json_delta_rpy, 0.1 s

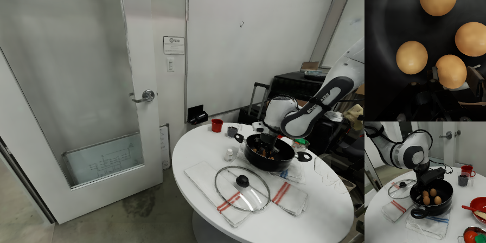R 595 -40 54, -1 1 -100, -99 10 1, 39. Camera 346 692 602, 71 -52 -47, -58 -81 2

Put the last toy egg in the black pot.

{"arm": {"position": {"x": -0.2, "y": -0.3, "z": 0.0}, "grip": 0.00}}
